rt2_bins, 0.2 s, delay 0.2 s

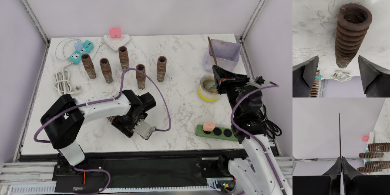R 304 -237 301, 100 9 -1, -1 0 -100, 3. L 205 135 56, 13 16 -98, -84 55 -2, 75. Camera -184 15 936, 49 1 -87, 2 -100 -1

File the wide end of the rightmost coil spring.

0 128 128 128 128 128 128 255 129 128 131 118 129 196 29
